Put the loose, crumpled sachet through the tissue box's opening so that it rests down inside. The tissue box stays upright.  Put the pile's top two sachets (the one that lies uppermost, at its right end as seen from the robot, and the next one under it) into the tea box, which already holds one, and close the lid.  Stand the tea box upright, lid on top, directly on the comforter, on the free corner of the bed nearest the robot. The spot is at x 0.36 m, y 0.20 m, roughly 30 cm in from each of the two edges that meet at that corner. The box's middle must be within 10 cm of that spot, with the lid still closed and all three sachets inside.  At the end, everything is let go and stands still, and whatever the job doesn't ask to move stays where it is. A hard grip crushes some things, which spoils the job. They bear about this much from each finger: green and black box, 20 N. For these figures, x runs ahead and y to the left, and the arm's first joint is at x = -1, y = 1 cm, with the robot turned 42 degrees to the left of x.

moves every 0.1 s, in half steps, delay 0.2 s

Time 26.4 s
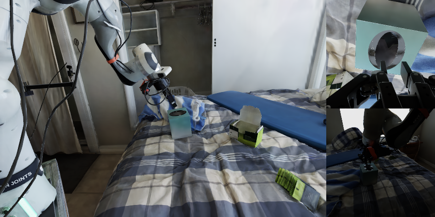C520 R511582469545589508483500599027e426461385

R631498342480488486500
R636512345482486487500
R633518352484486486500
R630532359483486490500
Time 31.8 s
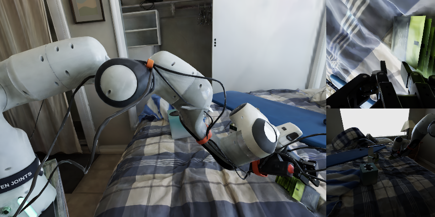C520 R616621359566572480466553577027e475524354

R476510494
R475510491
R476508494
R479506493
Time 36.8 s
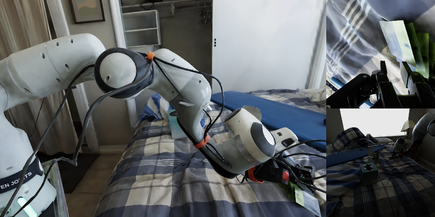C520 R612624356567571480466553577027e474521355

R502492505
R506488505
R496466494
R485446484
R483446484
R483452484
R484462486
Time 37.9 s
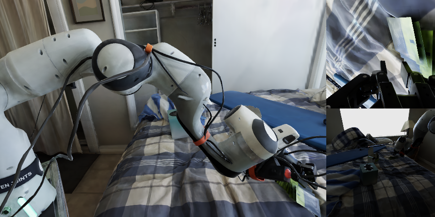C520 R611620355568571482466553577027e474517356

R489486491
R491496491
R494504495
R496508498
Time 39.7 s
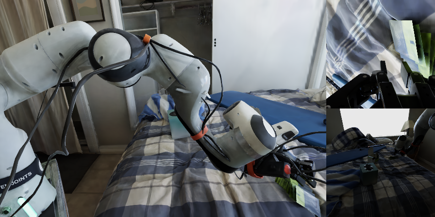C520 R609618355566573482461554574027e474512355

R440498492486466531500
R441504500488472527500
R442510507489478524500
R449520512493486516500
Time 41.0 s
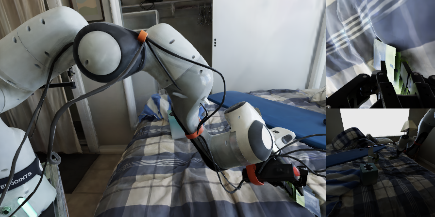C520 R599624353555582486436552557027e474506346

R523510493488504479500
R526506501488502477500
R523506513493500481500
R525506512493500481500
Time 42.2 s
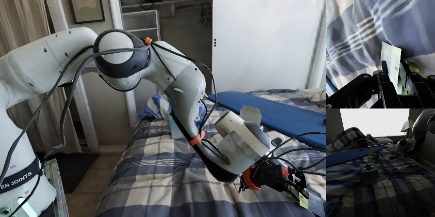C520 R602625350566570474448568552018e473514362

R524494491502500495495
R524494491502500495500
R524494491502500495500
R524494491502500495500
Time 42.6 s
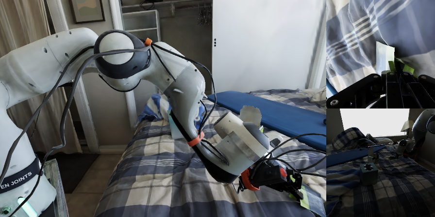C520 R601626351566571474447568551003e472514362

R524494491502500495497
R524494491502500495497
R524494491502500495497
R524494491502500495497
R524494491502500495497
R524494491502500495497
R524494491502500495497
R524494491502500495497
R524494491502500495497
R524494491502500495497
R524494491502500495497
R524494491502500495497
R524494491502500495497
R524494491502500495497
R524494491502500495497
R524494491502500495497
R524494491502500495497
R510494498502500496497
R497496503500500500497
R492492503500500500524
R489488506500500500524
R485478509505498502522
R482470511510498507512
R488464517514496513500
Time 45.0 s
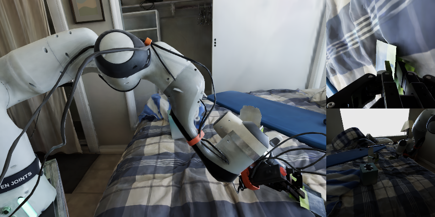C520 R602625352566570474447568551019e472514363

R496462524518494519500
R507460527518496523500
R515462529518496523500
R511472525511496518500
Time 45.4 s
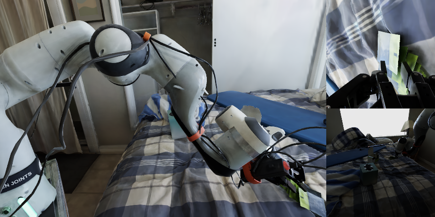C520 R603621355564573478445564553027e473510358

R504486520508496512500
R497498512503498508500
R493506510504498506500
R492506507
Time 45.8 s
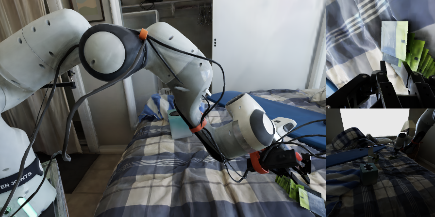C520 R605616357559579483440558555027e474507350

R494504504
R495504502
R494504499
R496504500
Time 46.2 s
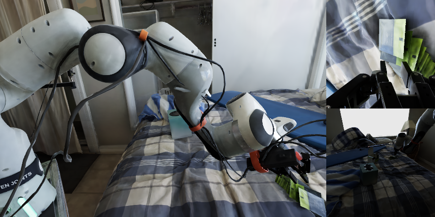C520 R605617358558580484439556556027e474507349

R496504500
R496502500
hold
hold
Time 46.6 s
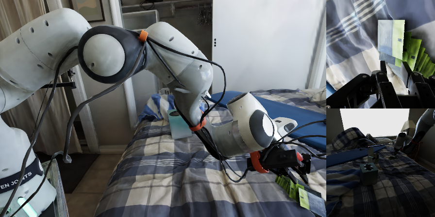C520 R605617358558580485438555556027e474507348

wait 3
R519500502506498492500
R538502504513498486500
R557506506519496478500
R572512506523496473500
R581518506525496470500
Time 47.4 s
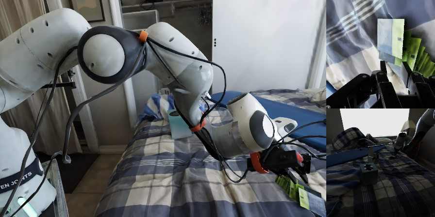C520 R606617358559580487438555557027e474508348

R585522510525496470500
R571524513521496474500
R554524516514496480500
R542522515507496485500
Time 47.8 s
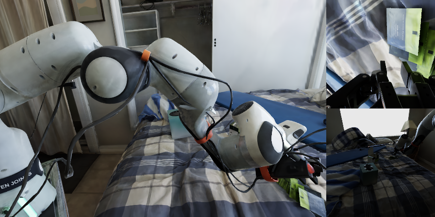C520 R613618358566575495443555562027e475517345

R533516515505496489500
R526516514502496490500
R521518512501496492500
R516516503501498492500
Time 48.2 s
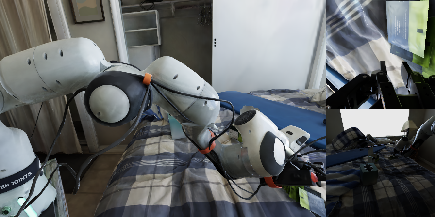C520 R617621359569572498445554563027e475526343

R512514499501498494500
R507510494501498494500
R503506493501498494500
R501504494501498494500
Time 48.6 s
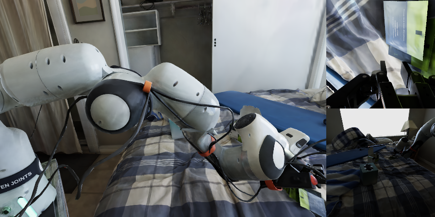C520 R617623359569572499445554563027e475529343

R495506491501498494500
R491508491501498494500
R486510492
R488510497
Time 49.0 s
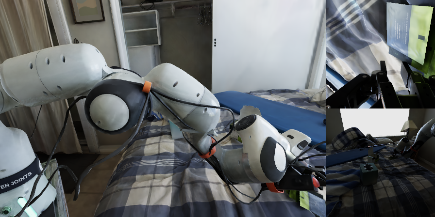C520 R618623357570571499445555563027e475529342

R487510499
R489512500
R489512500
R489512500
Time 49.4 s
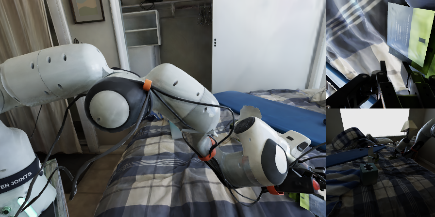C520 R617623356571570499446555564027e475529343

R489512500
R489512500
R490512498
R491510496
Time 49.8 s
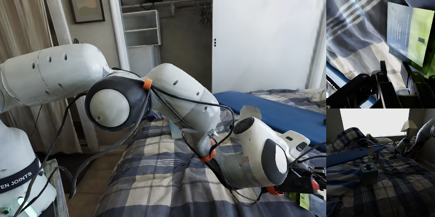C520 R617623357572569500446556563027e475529343

R491510496
R494510495
R494510495
R494508493
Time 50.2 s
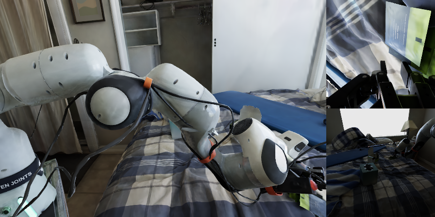C520 R617623357572569500446556563027e475529343

R494508493
R494508493
R494508493
R495506491
R495506491
R497506492
R497506492
R497506492
R495510487494510504500
R490514482490518507500
R490514482490518507500
R492512483490514507500
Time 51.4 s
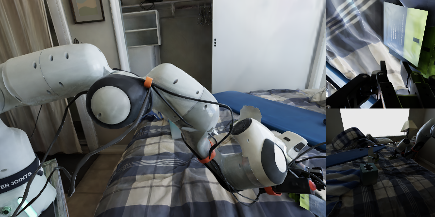C520 R616624357572569499447556564027e475529344

R492510483493510506500
R494510484496508505500
R493508486498506505500
R497504492498504505500
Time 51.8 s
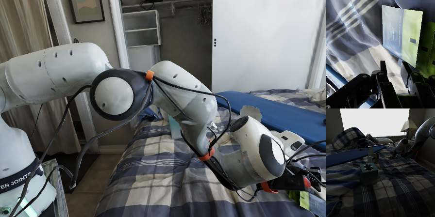C520 R616625357571570494449557564027e475528347

R504492506
R507488514
R508488517
R507490514
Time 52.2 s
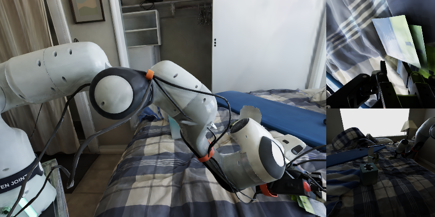C520 R614627353569571490450558565027e475528347

R505492509
R504496502
R503498497
R502500496
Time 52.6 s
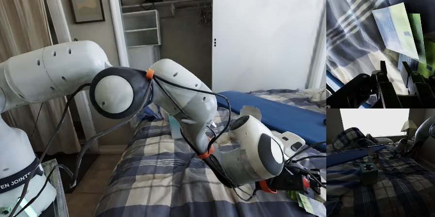C520 R615626356569572491449557565027e475527347

hold
hold
hold
hold
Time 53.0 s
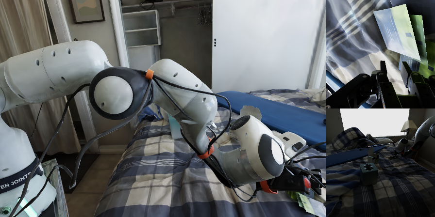C520 R615626355569572491449557565027e475527347

R499480502
R497462503
R481458498489492504500
R463462494476486509500
R445472490466480513500
R432480485459476517500
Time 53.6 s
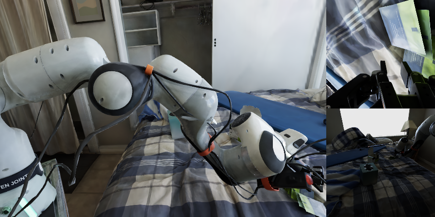C520 R615622355569572491448558563027e475524347

R428486480456476520500
R427490476456476520500
R442492478467484516500
R451500478478490510500
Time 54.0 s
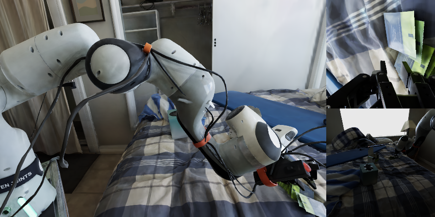C520 R609620354566574487438564545027e475514351

R460506477484496506500
R466512478489498504500
R476506485493500501500
R481504489
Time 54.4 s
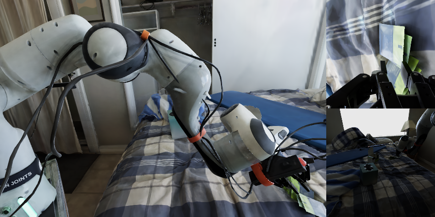C520 R602621352563576483432564534027e474509353

R485504493
R487506494
R487508494
R489510495
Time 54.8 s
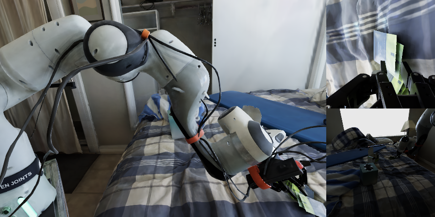C520 R600623351562576481431564533027e473508355

R493508497
R496506498
R497504501
R499504502
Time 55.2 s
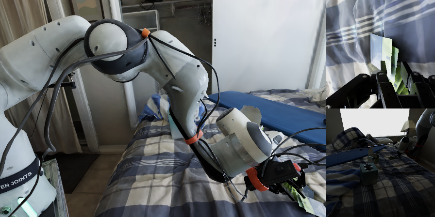C520 R598624350561576480431564533027e473508356

R502504501
R502504501
R504504502
R504502502
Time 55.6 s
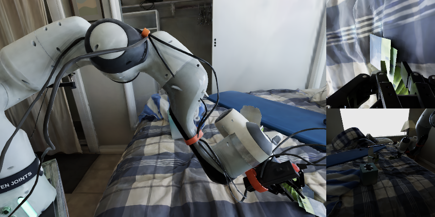C520 R598624350562576480431565532027e473508357

R506500501
R506498501
R506498501
R506498501
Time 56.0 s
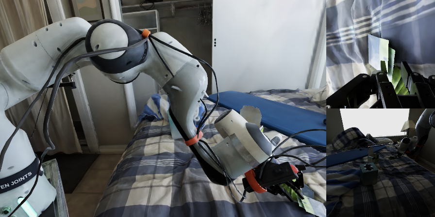C520 R597625350562576481431565533027e473509357

R504500500
hold
hold
hold
hold
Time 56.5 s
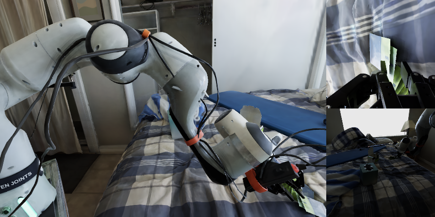C520 R598625350563576481432565533027e473509357

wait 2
R503504499
R505508498
R511508496
R516508494
R518506495
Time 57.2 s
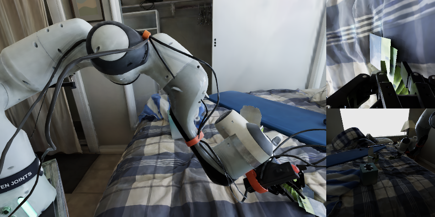C520 R598625350563575481432565533027e473510357

R519506493498500499500
R521504492493500490500
R521502492489502482500
R518500499490500482500
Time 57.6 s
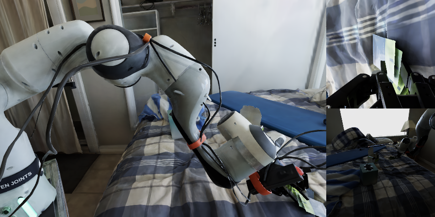C520 R601625348564575481433566533027e473512356

R518500508490500482500
R522500510493500481500
R519500502494500484500
R521498497494500484500
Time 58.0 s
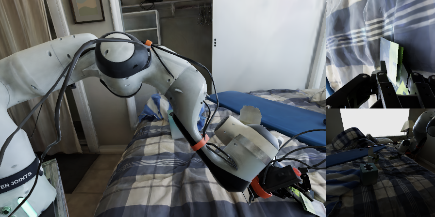C520 R603625347569568477438572531027e472518363

R522498495492500483500
R520498494494500484500
R516498494496500489500
R512498497499500493500e497524503
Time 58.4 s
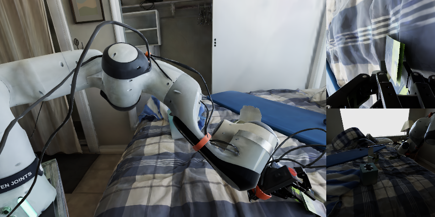C520 R605624347574562475444578528027e470526370

R511496494502502496473
R509492489502502496473
R509490484502504496476e503498493
R509490484501504498487
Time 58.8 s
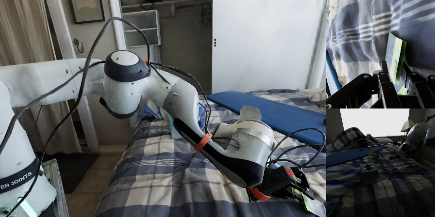C520 R605625349576560475446580526018e469531373

R505494489501502498491
R505494494501502498493e501498498
R502496496500502500493
R501496498500500500494
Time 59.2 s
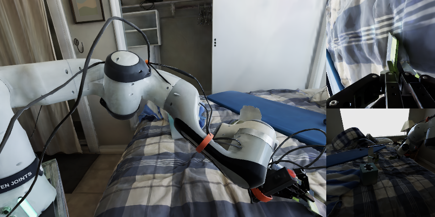C520 R606625347576559475447580528007e469531372

R501496498
R501496498
R501496498
hold
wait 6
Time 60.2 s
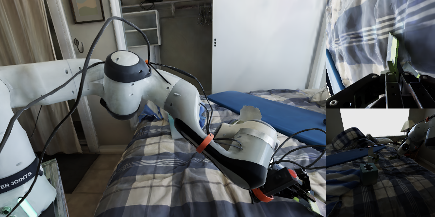C520 R607624347576559475447580528006e470531371

R490484502
R483470503
R476448513498500505494
R472436527498498510494
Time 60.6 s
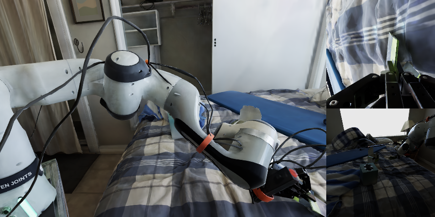C520 R607623346577559475447580527006e470530371

R468440532499498517494
R471426549499494522494
R472442542500494520494
R470436546500492524494
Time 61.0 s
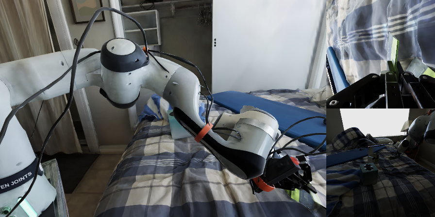C520 R606615348575561474445579525006e470521372

R465442543497492525494
R457438562496492533494
R454448563497492531494
R446426585495488540494
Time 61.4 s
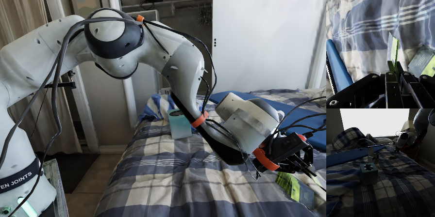C520 R607604353571566477437575522006e470503362

R434424611494466541494
R436446598495466535494
R430446611498450534494
R437476577497460525494
